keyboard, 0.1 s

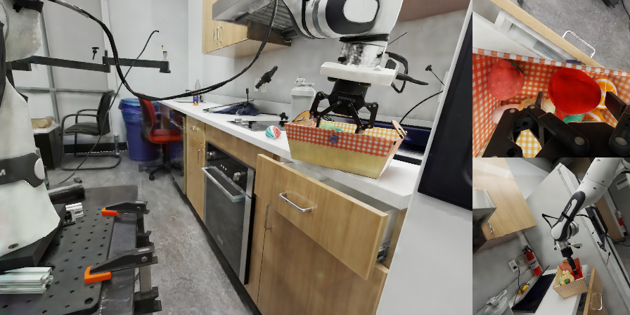R 260 104 591, -8 99 13, -86 -14 49, 88. Camera 378, 2 28 96, 100 -6 0

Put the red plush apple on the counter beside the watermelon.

> a1 f5 w1
